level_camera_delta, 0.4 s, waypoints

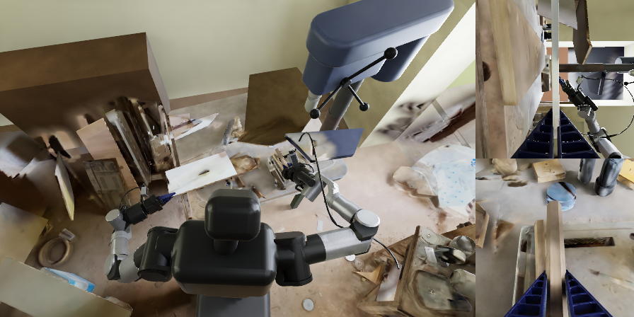R 250 1238 622, -31 61 73, 92 -1 40, 21. L -318 1237 462, 83 0 56, 0 -100 0, 6. Camera 1315, 0 88 47, 100 0 0

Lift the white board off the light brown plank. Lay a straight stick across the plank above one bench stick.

R445500490500501501479 L460486499500499500494
